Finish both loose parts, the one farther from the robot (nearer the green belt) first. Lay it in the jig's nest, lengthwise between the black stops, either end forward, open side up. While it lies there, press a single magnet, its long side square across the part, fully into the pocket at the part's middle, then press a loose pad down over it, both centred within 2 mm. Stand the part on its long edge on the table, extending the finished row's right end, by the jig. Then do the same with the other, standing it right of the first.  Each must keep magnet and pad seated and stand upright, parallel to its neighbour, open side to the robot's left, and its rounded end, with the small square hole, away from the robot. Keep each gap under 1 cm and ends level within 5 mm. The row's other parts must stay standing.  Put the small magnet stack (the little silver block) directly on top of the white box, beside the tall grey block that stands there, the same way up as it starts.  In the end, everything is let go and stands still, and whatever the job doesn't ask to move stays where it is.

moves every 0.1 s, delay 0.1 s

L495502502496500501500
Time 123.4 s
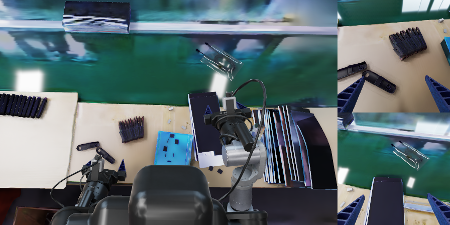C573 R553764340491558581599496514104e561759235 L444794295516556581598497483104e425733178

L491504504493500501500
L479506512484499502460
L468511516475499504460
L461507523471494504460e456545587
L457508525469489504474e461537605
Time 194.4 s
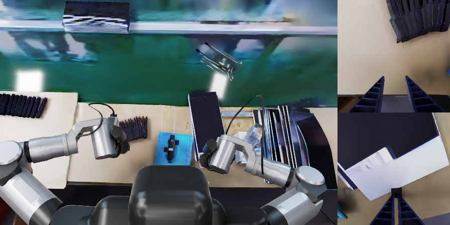C573 R548817284500600500594500465008e603725258 L450796302501600509600499497038e392707277

R502501498
R501501498
R501501498
R502501498
R502501498
R501501498
R501501498
R501501498
R502501498
R502501498
R501501498
R501501498
R501501498
R501501498
R502501497
R502501495
R501501493
R501501492
R501500491
R501500491
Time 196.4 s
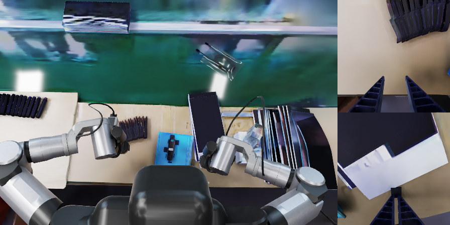C573 R548817283500600501593500464007e604725257 L450796302501600509600499497038e392707277

R501498494
R500496497
R499489500500500500519
R499483503501499501519
R499485506501499501511
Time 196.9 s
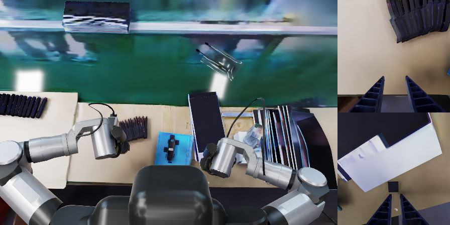C573 R548813280501600499594499465025e605724257 L450796302501600509600499497038e392707277

R499489506
R498493505
R498496504
R499498502
R499498502
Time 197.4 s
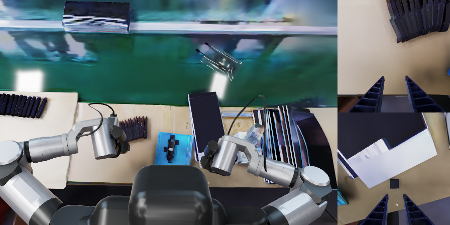C573 R548811282501600500594499465027e605723258 L450796302501600509600499497038e392707277

R498498502
R498498502
R499499501
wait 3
R500505501
R500510501
R500515498
R499518497
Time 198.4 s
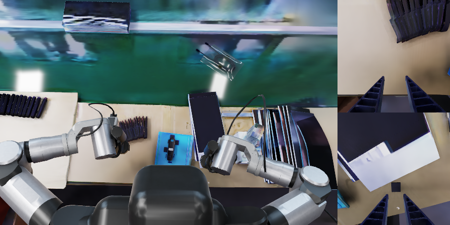C573 R548813283500600500594500465027e605723258 L450796302501600509600499497038e392707277

R499513498
R500507498
R500503499
R500502498
R499501499500499500482
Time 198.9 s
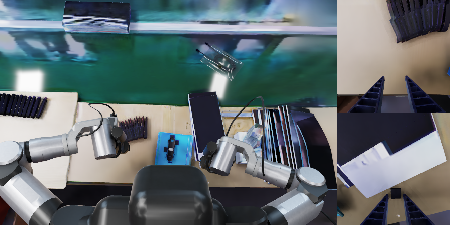C573 R548817282500600500594500465027e604725257 L450796302501600509600499497038e392707277

R499501499500499500482
R499501499500500500491
R499501499500500500495
R499501499500500500494
R499501499500500500494
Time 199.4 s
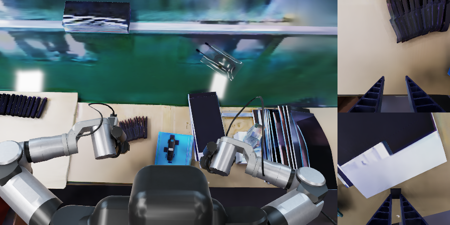C573 R548817282501600500594500466015e604725257 L450796302501600509600499497038e392707277

R499501499500500500504
hold
R499501499500500500490
hold
R499501499500500500504
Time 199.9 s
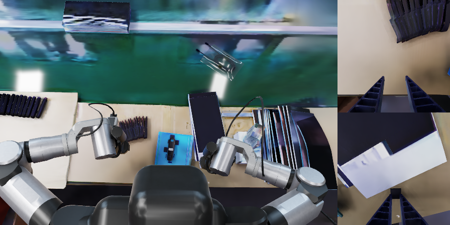C573 R548817282501600501594500466015e604725257 L450796302501600509600499497038e392707277

hold
R495496501500503501500
R491491503500507501500
R478483511500519501500
R466477517501529502500
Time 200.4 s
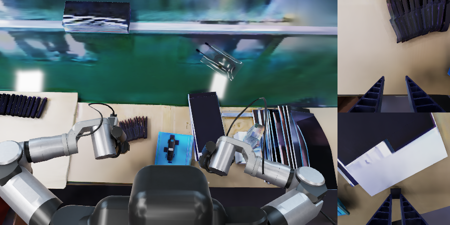C573 R545815283500600500590500456015e602727258 L450796302501600509600499497038e392707277

R454478523503536502490
R449481525503542502504
R447485527503544502500
R448488527503544502500
R452494524503540501500
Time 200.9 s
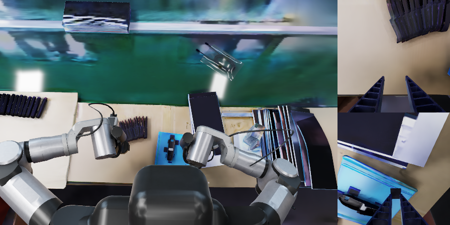C573 R521805296499600505535505406015e586737267 L450796302501600509600499497038e392707277

R457500522503536500490e456507518
R471503514501524500490e472498516
R484505509501513500504
R494504504501507499500
R498501501500501500490
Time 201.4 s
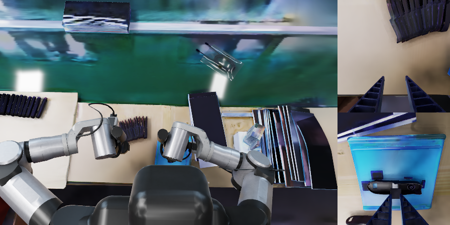C573 R505805304502600509487509401015e569741273 L450796302501600509600499497038e392707277

Re502496503
R501500501500500500504
R502500501
R501500500500501499490
hold
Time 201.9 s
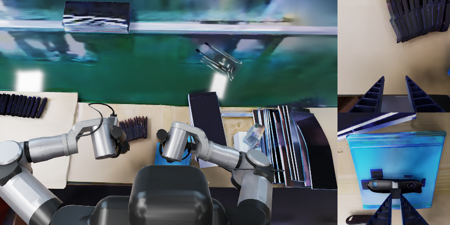C573 R505805304502600508487509401015e569740274 L450796302501600509600499497038e392707277

R500500500500500500504
hold
R500500500500500500490
hold
R500503500500500500504
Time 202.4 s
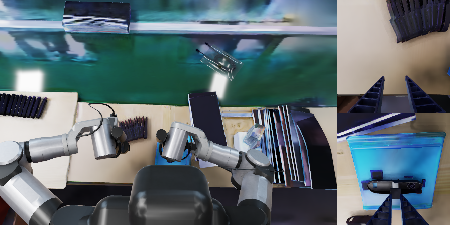C573 R505805304502600508487509401015e569740274 L450796302501600509600499497038e392707277

R501507501
R501510501500500500490
R501511500e504495504
R501508500500500500504e504493506
R502504501
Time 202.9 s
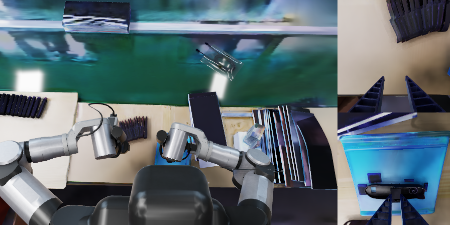C573 R505809305501600509487509401015e569740274 L450796302501600509600499497038e392707277

R501501500500500499490
hold
R500500501500500500514
R500501500500500500508
hold
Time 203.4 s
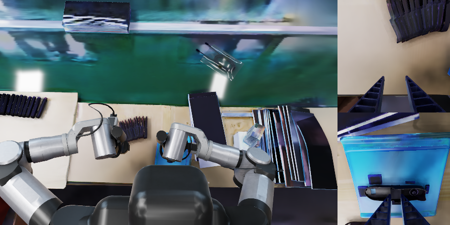C573 R505810305502600509487509401024e570739275 L450796302501600509600499497038e392707277

hold
hold
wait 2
R500495499
R500491499
R499492500
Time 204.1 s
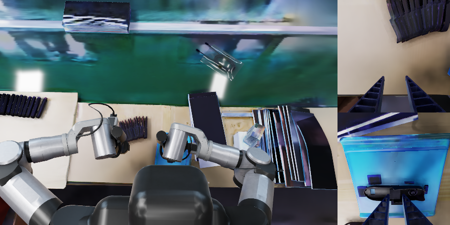C573 R505808304502600508487508401023e570738275 L450796302501600509600499497038e392707277

R501495502e504490508
R501498501501501500477e505489509
R501500502501500500477
R501504501500500500491
R502506502
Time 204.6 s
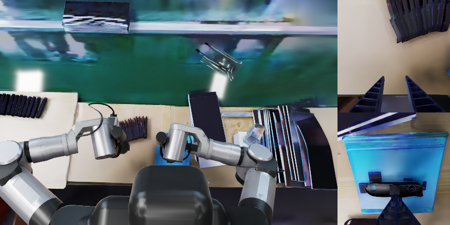C573 R505808304502600509487509401000e571736277 L450796302501600509600499497038e392707277

R501506501
R501505500
R500502500e501496503
Re501495504
hold
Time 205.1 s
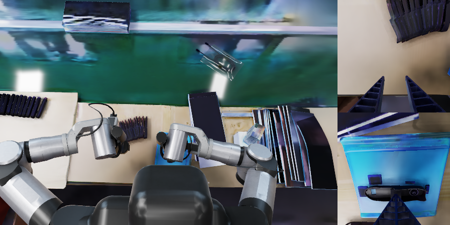C573 R505810305502600509487509401000e571736278 L450796302501600509600499497038e392707277

hold
hold
R500498500
R500496500
R506489501500494499500
R511482502500489497500
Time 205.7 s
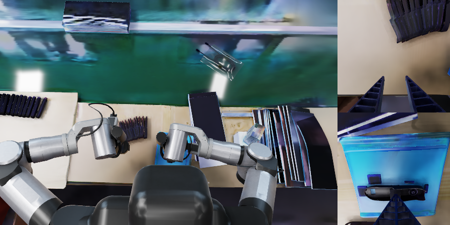C573 R506809304502600508488509401000e572734279 L450796302501600509600499497038e392707277

R522478507500478494522
R531476510500468492522
R539479513502463490515e521463514 L507500500
R541482511503460489500e523463510 L514501500
R542484511504459489500 L531502502500503500500
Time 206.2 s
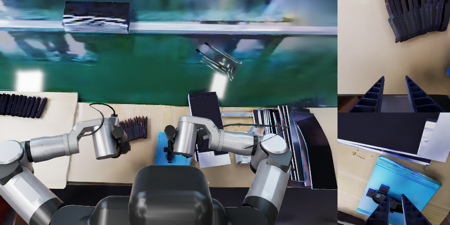C573 R521799308511599512541507409021e580722283 L452796302501600509600499497038e394709279

R541485510505459490500 L544503502500504500500
R541486510507459491500 L557504502501505500500
R541487510508459492500 L561505502501505500500
R538488508509462494500 L563506502500505500500e557523518
R535489507509464495500 L561506503501504501500e559520513
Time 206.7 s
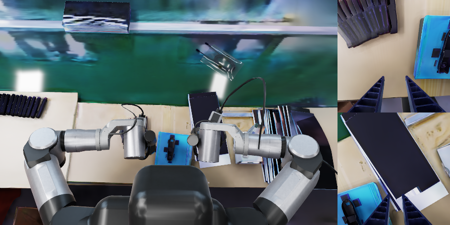C573 R543792313510594533594502465022e597706278 L479798302502600509599499490038e415717289

R526493502505475497500 L557507502501504500500
R517496501503485499500 L551508503500504500500
R507498501502492499500 L534507502
R502499499 L521505502
R499499499 L509503502
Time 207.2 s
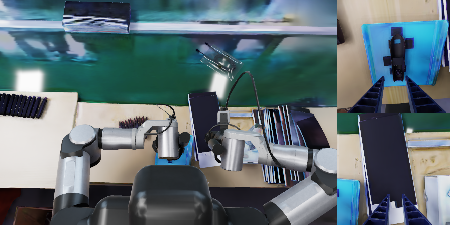C573 R553789315501590543600499498022e608697268 L504802302503600509599499484038e438724292

L503500501
hold
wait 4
L500506500
L500512500
L500519500
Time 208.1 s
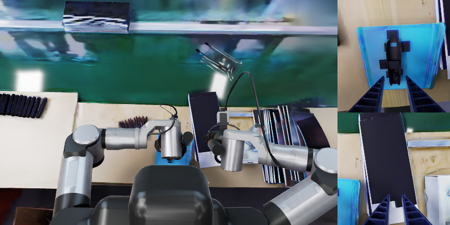C573 R553789315501590543600499499022e608697268 L505803303502599510599499484038e441724292

L500524501
L500518500
L500509499
L501503499500500500480
L500502499500500500480
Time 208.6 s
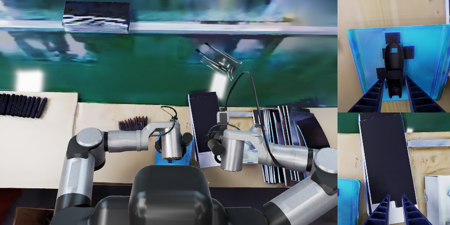C573 R553789315501590543600499499022e608697268 L505811303502599510599499484033e442727291

L500501499500500500488
L500501499500500500491
L501501499500500500491
L501501499500500500491
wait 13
L500499499
L500498499
R494499500500500502500 L499489500499499496490
R488498500500500504500 L498480502498499492490
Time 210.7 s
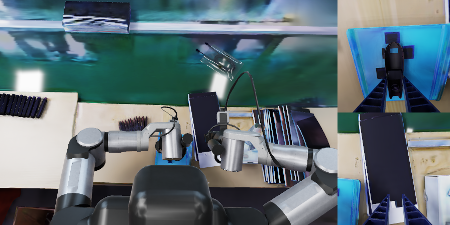C573 R552789315501590543600499499022e608697268 L505810303503599510599498484027e439727290

R471495500501501509500 L495471507497499480490
R457493499501501513500 L493466509495499470490
R446492499501500515500 L488469512494497464490
R442491500502501517500 L489472512493496459490
R439490499503501518500 L485479513494496460490e450517449
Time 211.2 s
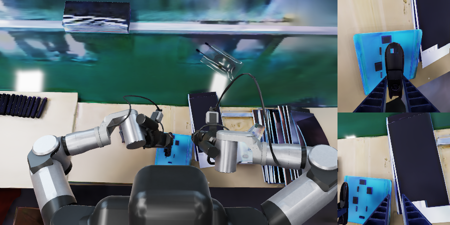C573 R533786315484588545598520497022e605701271 L503795306550586500586450487027e411726283

R440491498503501517500 L485485514495495465490e475525455
R465495498502500510500 L489492512496495478490
R471495498502500509500e493519499 L490496511497496486490
R460493500503501512500 L496492507498499485490
R466495498501500510500 L495498505499498492490
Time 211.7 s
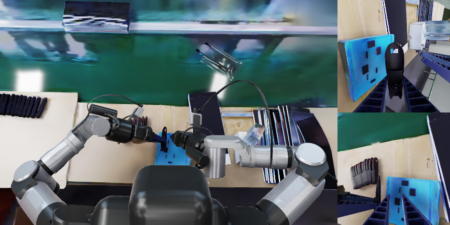C573 R509782315464579550590543498022e600711273 L498789310585553497553415495027e399734267

R480497499501500506500 L497500503
R492499502501501503500 L500498502
R498500500 L500498502
L500498502
L500499502
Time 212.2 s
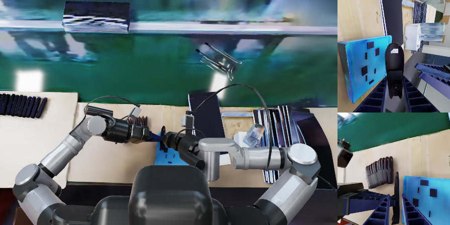C573 R501781315458575551587550499022e597716274 L497789311587549497549413497027e400736265

hold
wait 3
R499505502
R497509504499501500500
R494514505
R493516507
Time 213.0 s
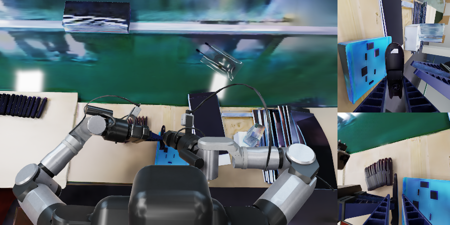C573 R500783316458575551587550498022e596717274 L497789311587549498549413497027e400736265

R495512505
R497506502
R498502500
R499501500
R499501499500500499478
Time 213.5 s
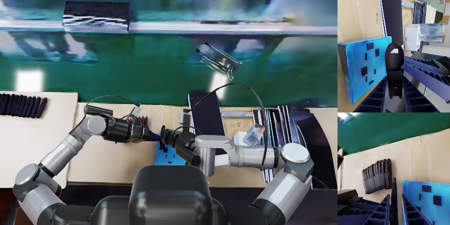C573 R499787318458575551587550497022e594720275 L497789311587549498549413497027e400736265

R499501499500500499478
R498500499500500500491
R499500499500500500494
R499500499500500500494
R499500499500500500494
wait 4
L500500500500500500516
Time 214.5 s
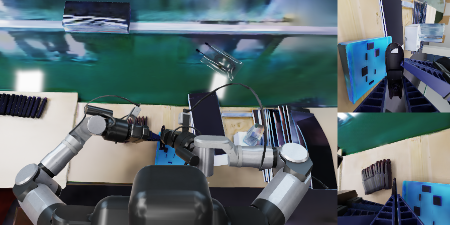C573 R499787318459575552587549497007e593720275 L497789311587549498549413497027e400736265

L500500500500500500516
L500500500500500500511
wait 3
L499499499
hold
L493496500
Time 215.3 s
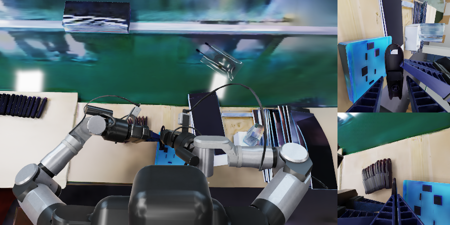C573 R498787318459575551587549497007e593720275 L497788311587549498549413496041e399735265

L487493500
R500501501 L472492499500500504500
L462492496499500508500
R494507508500500495494 L451494494500500515500
R488513514499499490494 L445497490500500520500
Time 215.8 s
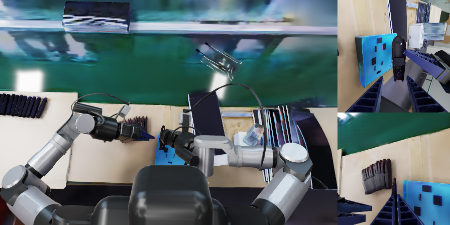C573 R498789319461577551588547496007e588721278 L481784311580559498559420497041e391726262

R479521525500498483494 L441498488500501523500
R475529534501499478494 L440498487500501524500
R475531533502499480494 L445498489501501522500e485469491
R481532530502500482494 L450499489500501520500e489476492
R490525519501500487494 L466499492500500514500
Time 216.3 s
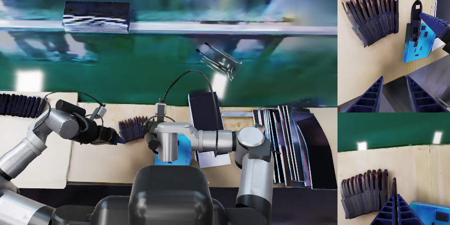C573 R486801331484585550598519499007e563723289 L454783306553585498585447496041e380710259

R496516512501500493494 L479500496500500509500
R500508506501500497494 L490500498500501504500
R499502502 L496501499
L498501499
L498501499
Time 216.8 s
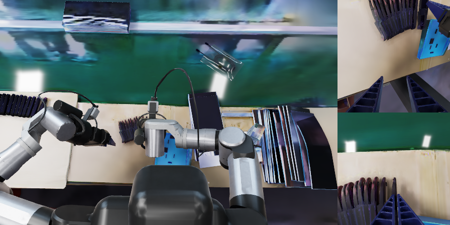C573 R485807335492586550599510499007e551725289 L446783305544590499590456496041e379705258

L498501499
L498501499
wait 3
R499503500
R497506500
R497509499
R498511499
R500508499
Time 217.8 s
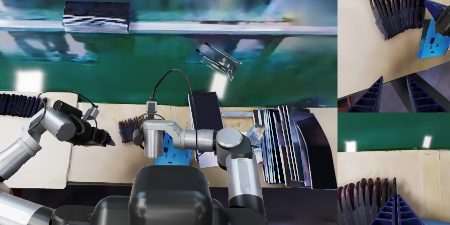C573 R483810336492586551599510499007e550725289 L446783305544590499590456496041e379705258

R501505499
R501502499
R501501499
R500501500499501500514
R500501499499501500506
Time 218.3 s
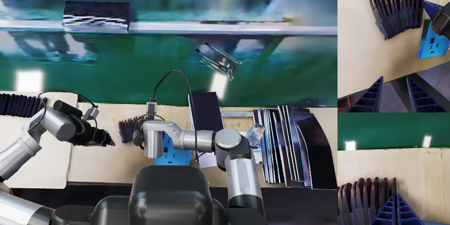C573 R483811335492586551600510499008e549726288 L446783305544590499590456496041e379705258

hold
hold
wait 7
R500499500
R500498500
R500495501
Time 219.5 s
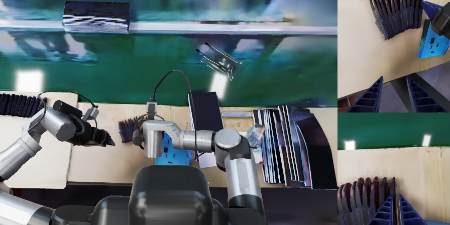C573 R483811335492586550599510498012e549726288 L446783305543590499590456496041e379705258

R500493501
R502487501
R503483500
R512479495501499500528
R522477490501499500528
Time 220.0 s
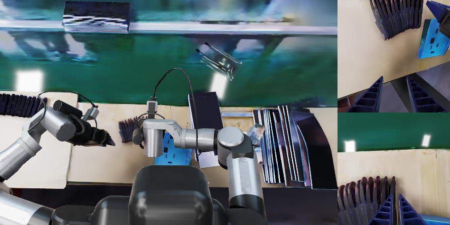C573 R485806334492586550600510498018e553724289 L446783305543590499590456496041e379705258

R534479484500499500515
R543482479
R548485475
R547486474
R543489477
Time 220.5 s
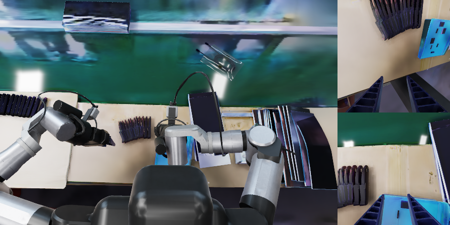C573 R508795324492586551600510499039e575718287 L446783305543590499590456496041e379705258

R539492479
R526495486
R515497490
R506498496
R502500498
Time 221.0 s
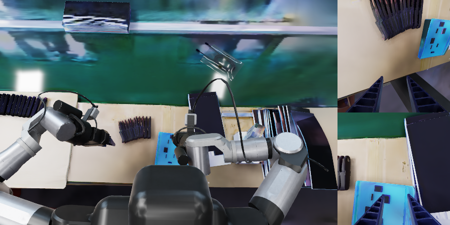C573 R520793317492586550600510499039e589714282 L446783305543590499590456496041e379705258

Re502504497
hold
hold
hold
hold
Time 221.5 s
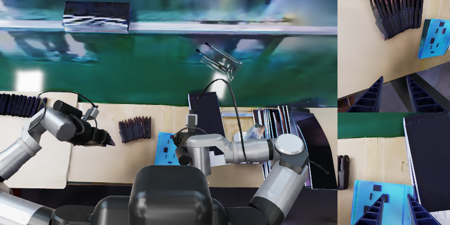C573 R520793317492586550600510499039e590715281 L446783305543590499590456496041e379705258

hold
hold
hold
hold
hold
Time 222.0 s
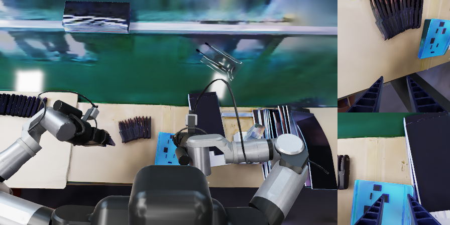C573 R520793317492586550600510499039e590715281 L446783305543590499590456496041e379705258

hold
hold
hold
hold
hold
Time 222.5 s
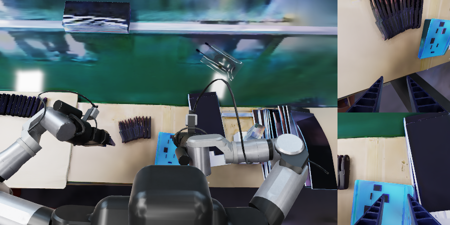C573 R520793317492586550600510499039e590715281 L446783305543590499590456496041e379705258

done
